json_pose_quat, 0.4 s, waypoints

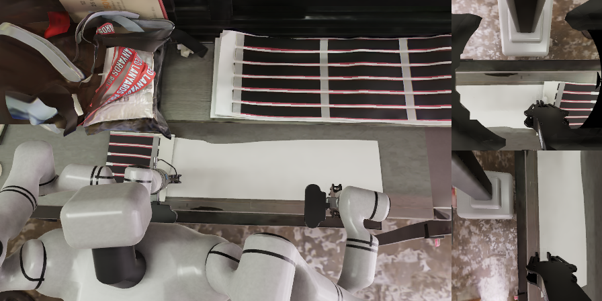R 181 -431 38, 17 -1 -98, 98 -3 17, 28. L 248 32 23, 25 -1 -97, 3 100 0, 7. Camera 4 -201 1147, 28 6 -96, 1 -100 -6
{"right": {"position": [0.181, -0.431, 0.038], "rotation": [0.063, 0.713, 0.695, 0.060], "gripper": 0.028}, "left": {"position": [0.248, 0.032, 0.023], "rotation": [0.128, 0.014, 0.992, -0.002], "gripper": 0.007}}

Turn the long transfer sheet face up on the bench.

{"right": {"position": [0.180, -0.431, 0.038], "rotation": [0.062, 0.714, 0.695, 0.060]}, "left": {"position": [0.248, 0.032, 0.024], "rotation": [0.131, 0.013, 0.991, -0.006], "gripper": 0.000}}
